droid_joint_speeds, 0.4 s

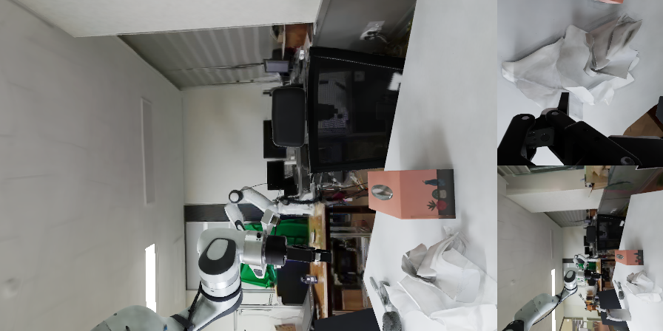R joints -12 27 15 -106 -8 121 -129, 592 15 278, -17 -4 -99, -68 -72 14, 83. Camera 97 -609 421, 82 57 8, 5 7 -100

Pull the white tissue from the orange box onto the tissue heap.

[0.00, -0.01, 0.00, -0.01, 0.00, 0.00, 0.00, 0.01]
